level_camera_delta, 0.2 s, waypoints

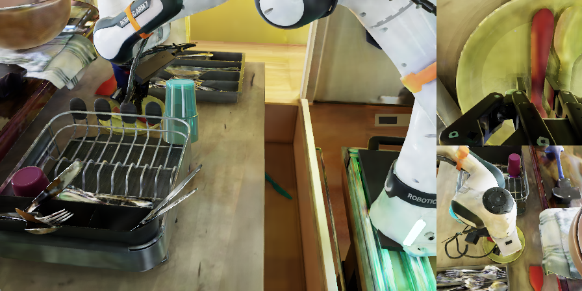R -232 621 899, 1 100 -1, -51 0 -86, 25. Camera 636, 0 63 77, 100 0 0

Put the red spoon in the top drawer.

R497505502501500502475
